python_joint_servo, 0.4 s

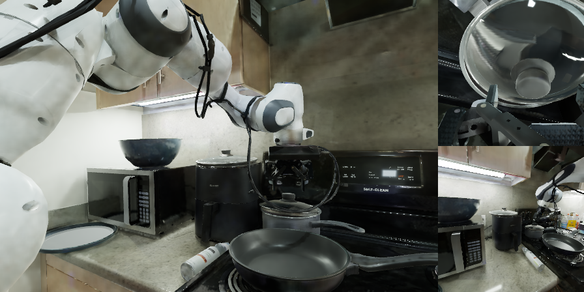R joints 10 33 -24 -84 28 128 -43, 766 -92 164, 29 10 -95, -34 94 0, 87. Camera -26 -313 318, 85 52 0, 52 -85 -3
arm.servo_j([0.175, 0.581, -0.427, -1.468, 0.497, 2.242, -0.744])
arm.gripper.move(0.087)

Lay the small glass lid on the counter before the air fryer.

arm.servo_j([0.157, 0.604, -0.398, -1.477, 0.535, 2.304, -0.781])
arm.gripper.move(0.088)
